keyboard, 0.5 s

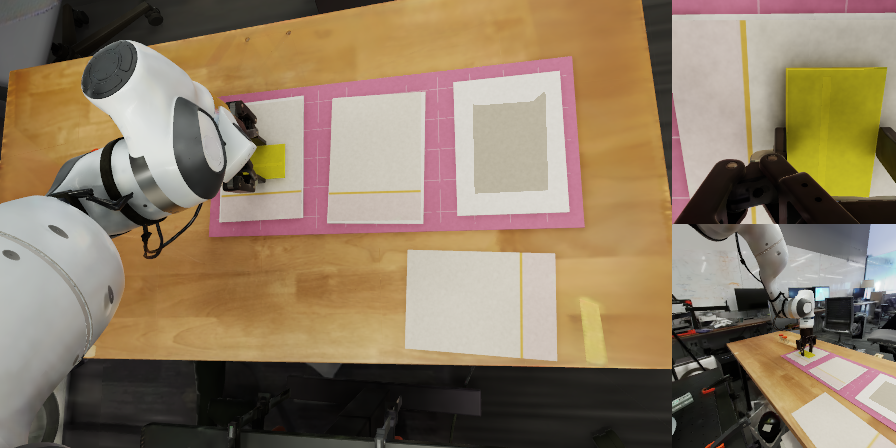R -324 690 226, 1 100 1, 0 -1 100, 59. Camera 706, -26 95 16, 97 26 0

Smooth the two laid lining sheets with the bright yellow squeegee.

> d1 f1 s30 x41
